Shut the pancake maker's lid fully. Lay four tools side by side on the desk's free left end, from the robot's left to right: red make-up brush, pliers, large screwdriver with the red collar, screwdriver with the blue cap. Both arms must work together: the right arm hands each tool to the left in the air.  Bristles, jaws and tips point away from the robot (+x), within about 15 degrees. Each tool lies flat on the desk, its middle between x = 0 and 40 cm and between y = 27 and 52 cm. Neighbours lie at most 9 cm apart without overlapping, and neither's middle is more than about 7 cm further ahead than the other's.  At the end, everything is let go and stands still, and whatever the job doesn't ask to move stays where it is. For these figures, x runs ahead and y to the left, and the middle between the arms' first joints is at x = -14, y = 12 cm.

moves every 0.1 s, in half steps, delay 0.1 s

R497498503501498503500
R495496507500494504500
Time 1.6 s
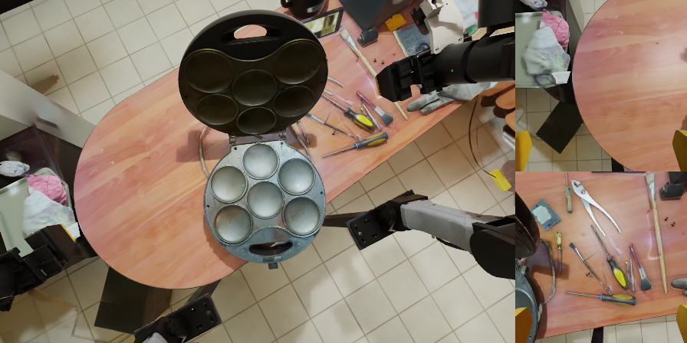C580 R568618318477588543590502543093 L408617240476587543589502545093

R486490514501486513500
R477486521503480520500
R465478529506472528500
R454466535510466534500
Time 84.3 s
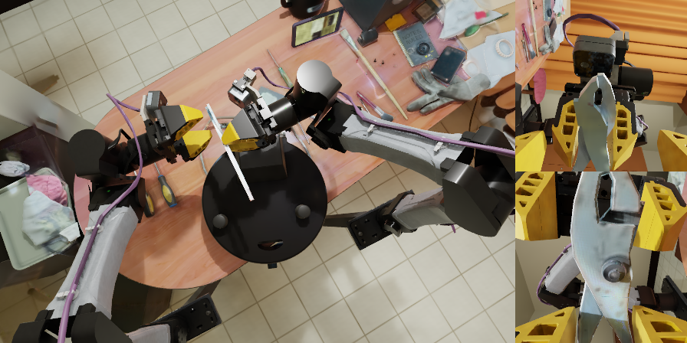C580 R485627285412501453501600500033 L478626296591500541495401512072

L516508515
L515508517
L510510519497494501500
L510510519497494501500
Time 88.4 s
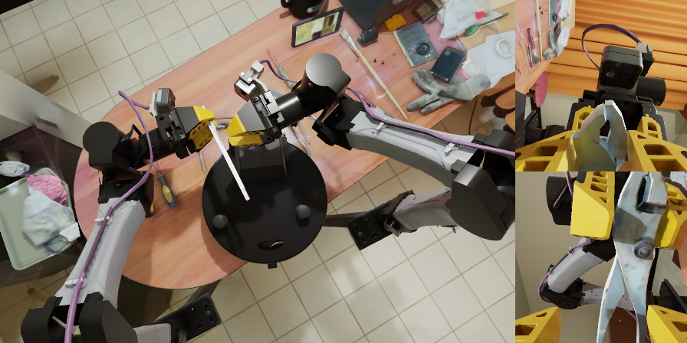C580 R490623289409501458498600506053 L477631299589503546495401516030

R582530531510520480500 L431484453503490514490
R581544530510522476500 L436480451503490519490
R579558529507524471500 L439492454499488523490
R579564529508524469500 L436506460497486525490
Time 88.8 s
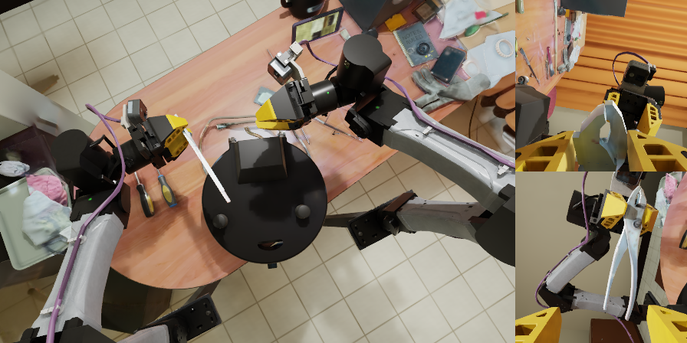C580 R503620295405508470502598519053 L464632295583511555502402517030

R580568532510524465495 L432514466493484529490
R583564535513526462495 L428512471494482532490
R558550523507516471500 L451492476499490525490
R560548517510514470500 L454490475500492528490
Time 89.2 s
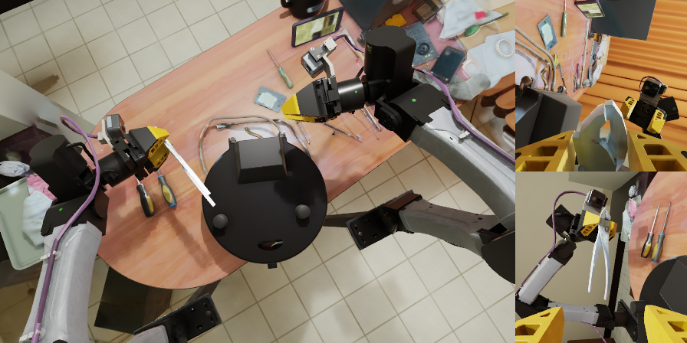C580 R515625302403522486518595527049 L452640292573527563513405527030

R566550518511514468500 L452492474497492529490
R560544517507514471500 L457484478501494524490
R566542518511514468500 L449490477498494527490
R571546516512512464500 L448496479494494530490
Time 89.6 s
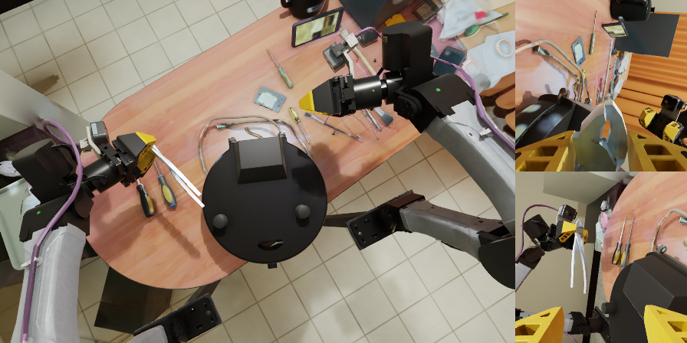C580 R524630306406534496531589534049 L445644290564541565524409533030

R563542514508510469500 L457490483497496525490
R568546514510508465495 L453502483492498525490
R573550512509506461495 L449514482487498527490
R563544510505506465500 L458512487487500521490
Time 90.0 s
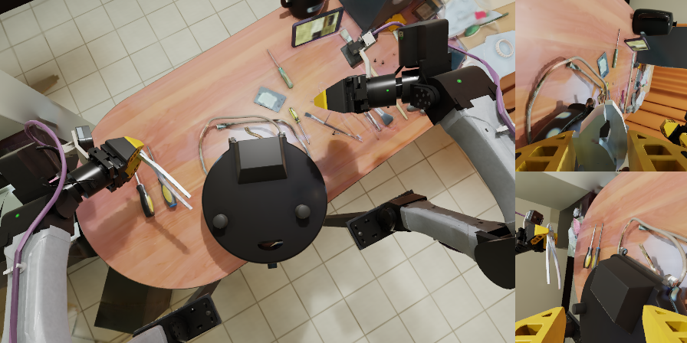C580 R534634311412548507546579541045 L436646288554553565537416538030

R566550512504504463500 L453520488485500522490
R570560513502502458500 L449528486481500525490
R560554511499502465500 L460522488484500519490
R563560514497502460500 L455524488483502521490
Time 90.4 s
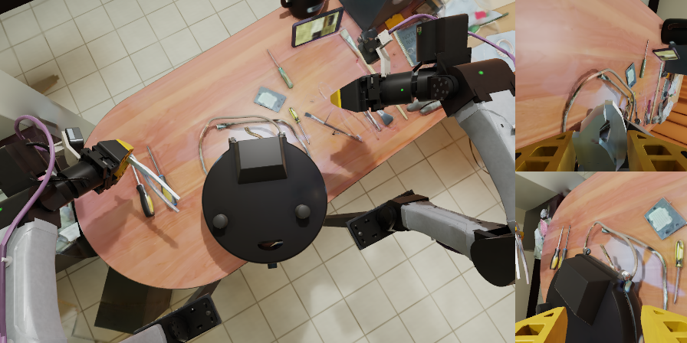C580 R544637315422560516560565546045 L428651288543566561548426547030

R570566513496500457500 L451526487480502524490
R560558511493500463500 L459520490484504519490
R566562512494498461500 L456526487481504520490
R569566510493496458500 L455530484478506523490
